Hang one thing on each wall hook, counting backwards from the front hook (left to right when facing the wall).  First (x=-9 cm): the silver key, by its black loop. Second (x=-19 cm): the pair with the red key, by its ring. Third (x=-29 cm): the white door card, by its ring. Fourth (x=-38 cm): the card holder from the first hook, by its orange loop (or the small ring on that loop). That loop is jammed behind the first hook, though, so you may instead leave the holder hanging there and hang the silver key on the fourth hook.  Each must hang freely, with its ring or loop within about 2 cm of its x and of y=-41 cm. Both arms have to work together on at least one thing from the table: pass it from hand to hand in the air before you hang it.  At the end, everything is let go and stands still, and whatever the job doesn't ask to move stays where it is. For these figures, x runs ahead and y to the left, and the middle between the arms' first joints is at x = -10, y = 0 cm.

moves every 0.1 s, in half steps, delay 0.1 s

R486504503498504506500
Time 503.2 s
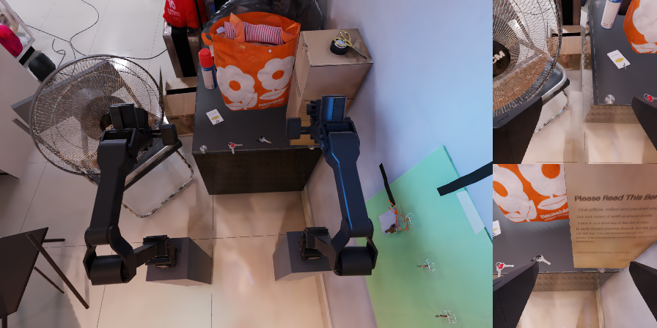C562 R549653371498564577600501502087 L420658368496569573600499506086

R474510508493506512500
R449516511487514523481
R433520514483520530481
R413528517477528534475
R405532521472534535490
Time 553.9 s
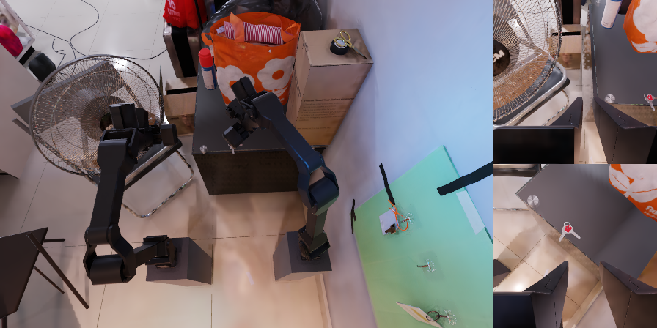C562 R494670380481589540573486567029 L420659368496569572600499506010

R459590543490498492500
R467580533490498492500
R471576526490498492500
R478572520491498495500
R479568516493498495500
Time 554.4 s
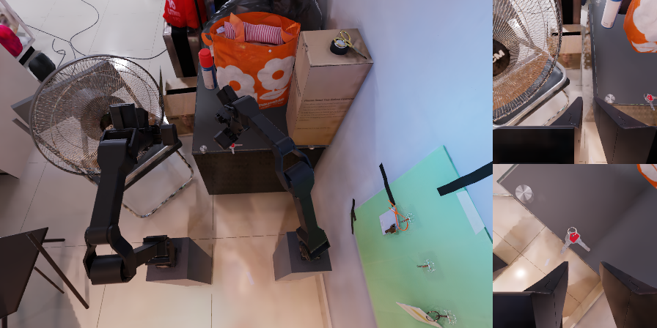C562 R485692389486594531570487570029 L420659368496569572600499506010

R484560513493498495500
R487556512494498494500
R489538507495498496500
R490528503
R497512501
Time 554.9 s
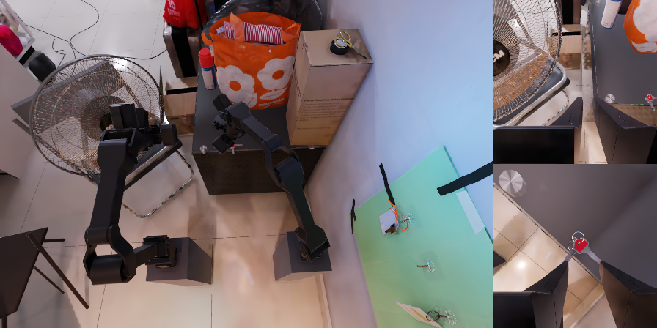C562 R482706392490596526569488571029 L420659368496569572600499506010

hold
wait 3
R497504501
R496508505499500497500
R490520511497498497500
R486530516495498496500
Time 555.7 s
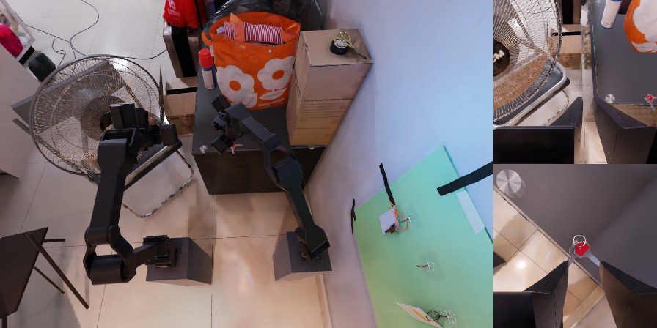C562 R481707392490596526569488572029 L420659368496569572600499506010

R481538517496498494500
R483540517496498494500
R487536512
R495528509
R496518505
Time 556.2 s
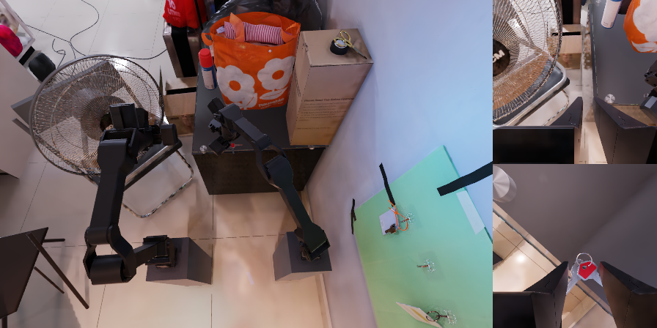C562 R478716396493597522567488573029 L420659368496569572600499506010

R499510504
hold
hold
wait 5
R503502499
R503506497
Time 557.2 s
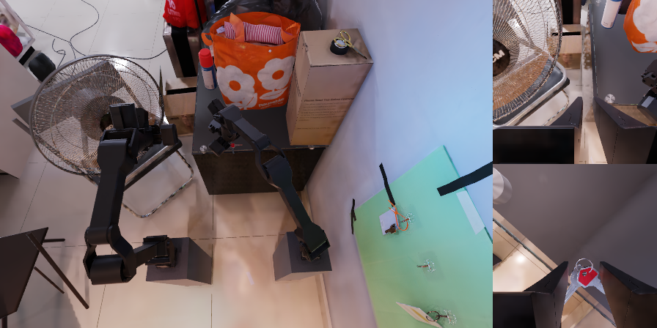C562 R477719397493597522567488573029 L420659368496569572600499506010

R503508499
R502510501
R501506503
R501508503
hold
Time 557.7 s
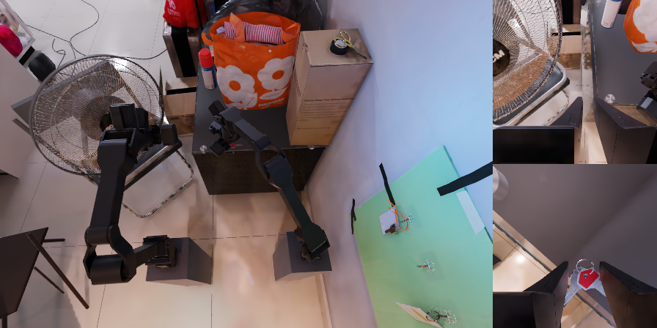C562 R478720397493597522567488573029 L420659368496569572600499506010

hold
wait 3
R500500500500500500495
R500500500500500500495
R500500500500500500495
R500500500500500500495
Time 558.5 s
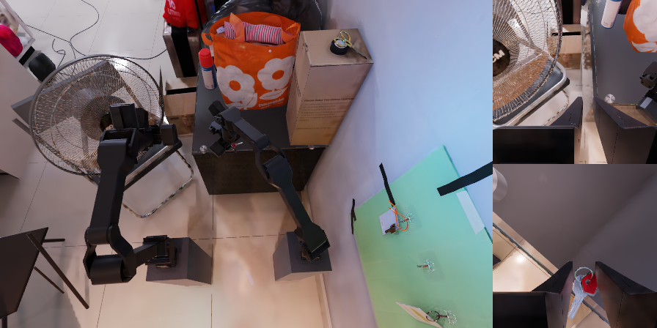C562 R478721397493597522567488573022 L420659368496569572600499506010

R499498497500500500495
R499500497500500500495
R500502500500500500495
R500500500500500500495
R500500500500500500507
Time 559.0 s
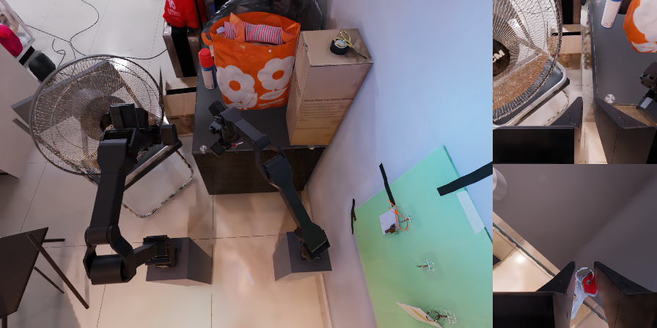C562 R478721397493597522567488573016 L420659368496569572600499506010

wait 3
R502494501
R500490500
R501482498
R501474498
R502466494503500503500
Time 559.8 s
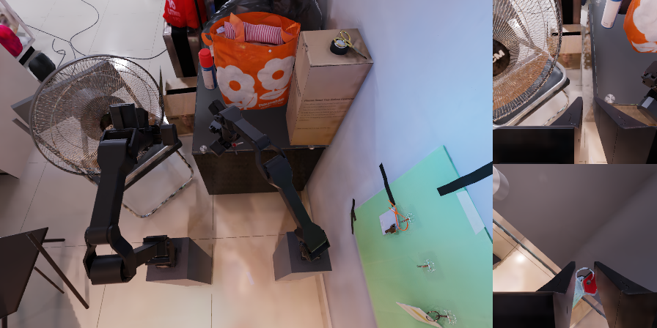C562 R478719397494597522567488573016 L420659368496569572600499506010

R505458493
R505450491
R506444489502500501500
R507448488
R506452489503500503500
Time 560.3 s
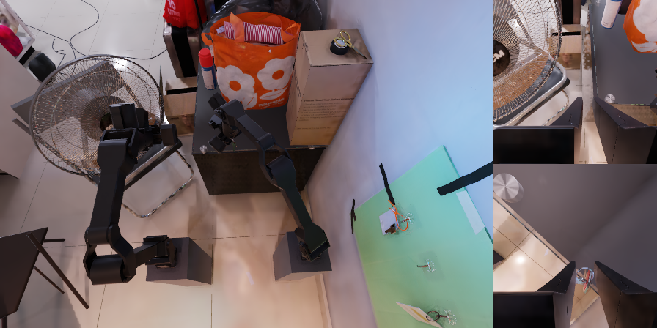C562 R479709395493597523567488573016 L420659368496569572600499506010

R507464492
R505474493
R501488496
R501494498
hold
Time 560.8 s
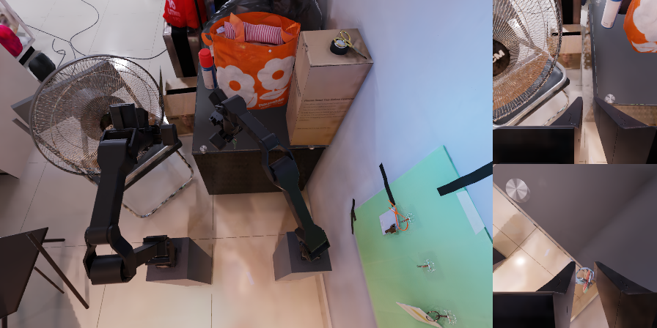C562 R480701393492597525567487573016 L420659368496569572600499506010

hold
hold
hold
R503482497502500501500
R511468493504502501500
R523438485507502505500
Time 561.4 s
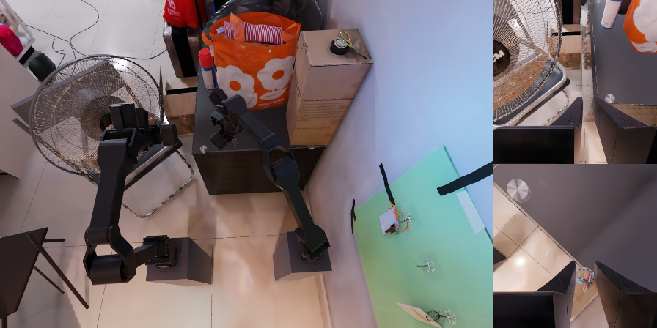C562 R480700393491597525567487573016 L420659368496569572600499506010

R531418479510504508500
R543396471513504511500
R550388461513504511500
R556388450513506511500
R559392443514506509500
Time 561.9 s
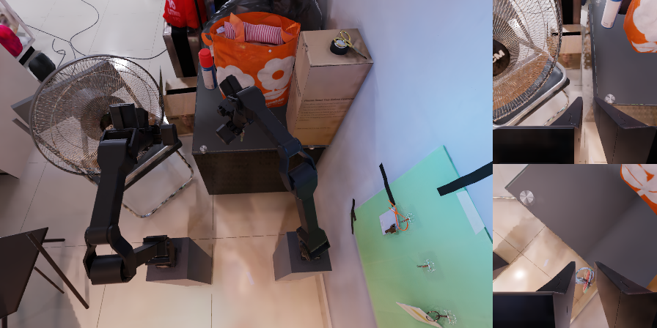C562 R489678387486593534571486569016 L420659368496569572600499506010

R564400436516506510500
R566404430515506512500
R570412423517506512500
R571418415517506512500
R579430416517510511500
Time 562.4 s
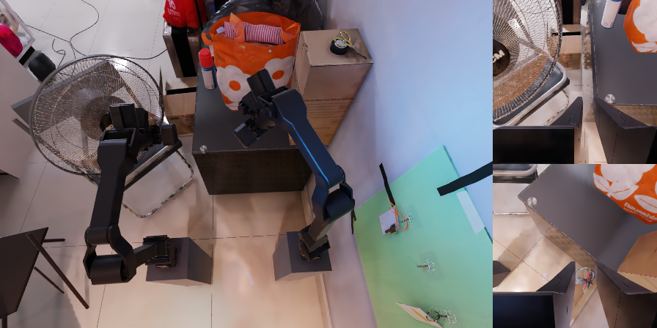C562 R507650368479585548576484563016 L420659368496569572600499506010

R587440419516512508500
R597454420516518508500
R603462421519522507500
R604474414519528507500
R601482409519530505500
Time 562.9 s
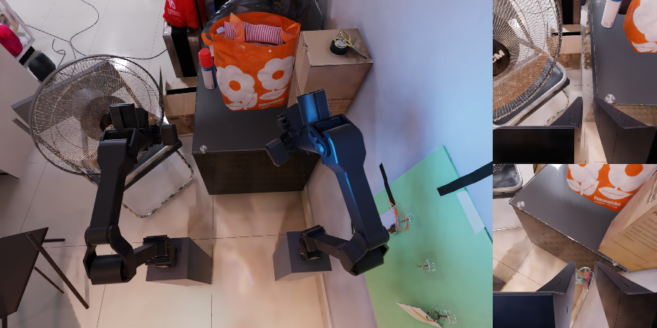C562 R531637347481575564586481548016 L420659368496569572600499506010

R590494399520532503500
R584502392523534502500
R570516389523536502500
R559524390522540499500
R549528405518546496500
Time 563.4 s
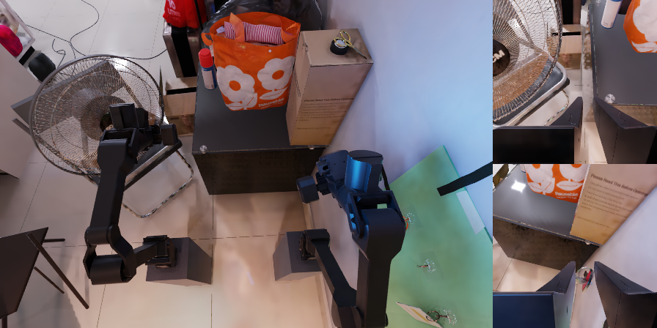C562 R550636322497562579595477521016 L420659368496569572600499506010

R543530422517552495500
R544522444510558497500
R548512456505564498500
R550504463501568496500
R547502464499568497500
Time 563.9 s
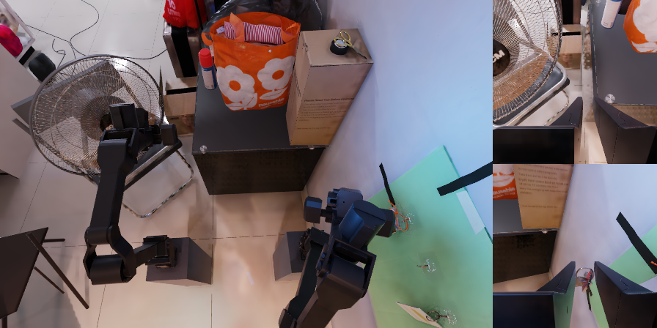C562 R562642302543550575590474466016 L420659368496569572600499506010

R545500459498570499500
R540500455498570499500
R534498448499570497500
R527500448499568497500
R521500444498568499500
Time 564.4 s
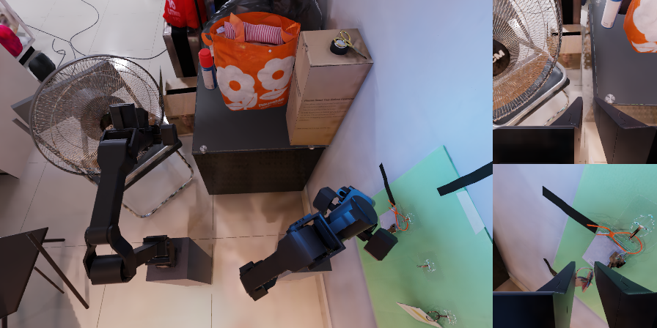C562 R571642292579550536554472421016 L420659368496569572600499506010

R517498442498568499500
R519492443499566496500
R521488442499564491500
R528480440497556486500
R535476438495550483500
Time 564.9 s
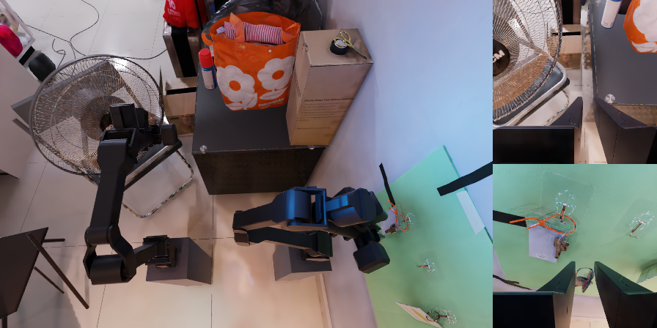C562 R575640279588546487501470405016 L420659368496569572600499506010

R532472441494542481500
R527472444492538482500
R518480457494526487500
R511486470495516492500
R504494484497508497500
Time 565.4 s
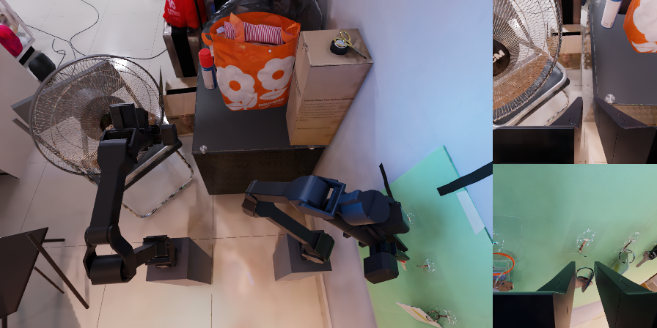C562 R581634267584533457468467411016 L420659368496569572600499506010

R502498494
hold
hold
hold
hold
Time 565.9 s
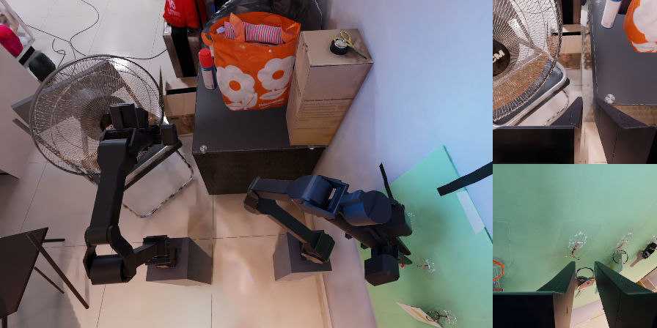C562 R582634266583532455465467412016 L420659368496569572600499506010

hold
hold
R502500501
R504502499
R513504498500496500500
R518506496
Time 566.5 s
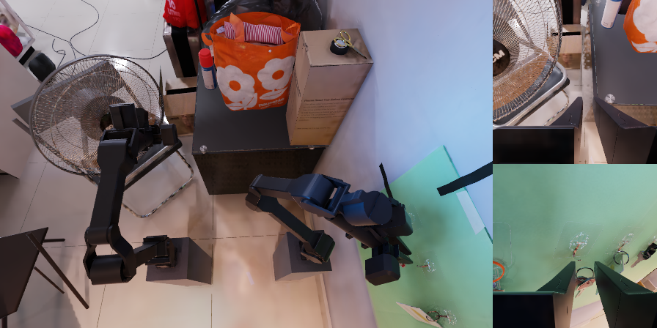C562 R582634266584532455466467412016 L420659368496569572600499506010

R521506495500496500500
R520506497501496498500
R515506499
R509502499
R504500499
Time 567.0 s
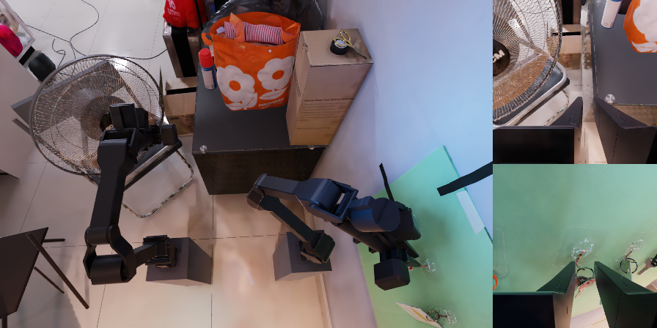C562 R587635265585531458468467411016 L420659368496569572600499506010

hold
hold
hold
hold
hold
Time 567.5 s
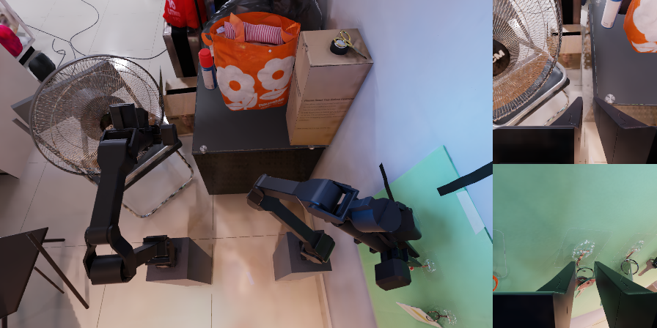C562 R587635265585531458469467411016 L420659368496569572600499506010

R500500500
R501502498
R504504495
R506508494
R507508492
R506510494500502500500
R506508496
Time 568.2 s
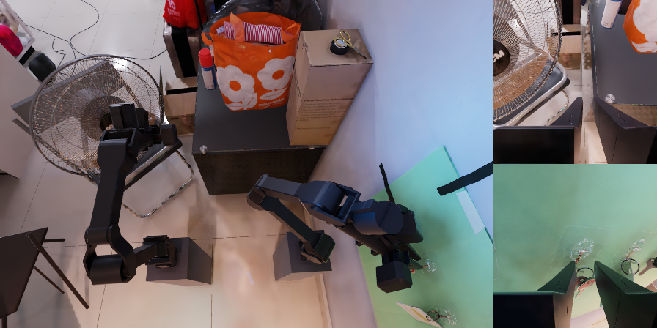C562 R588636263585531457468467411016 L420659368496569572600499506010

R508508496
R507506498
R508506501500498500500
R504506501
R502506501
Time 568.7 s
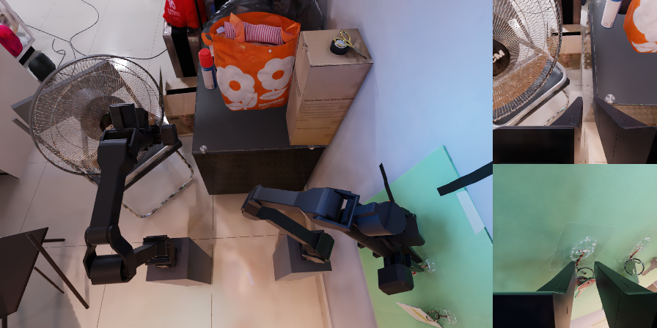C562 R590638263585532457467467411016 L420659368496569572600499506010

hold
hold
hold
hold
R500500500500500500514
